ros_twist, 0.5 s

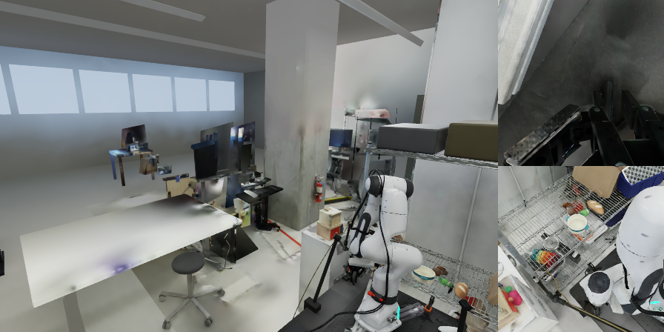R 174 248 24, -9 -4 -99, -69 72 3, 21. Camera -1171 -425 1085, 59 77 -24, 79 -61 0

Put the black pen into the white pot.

twist: {linear: {x: 0.000, y: 0.000, z: 0.000}, angular: {x: -0.01, y: 0.00, z: 0.01}}
gripper: {position: 0.028}
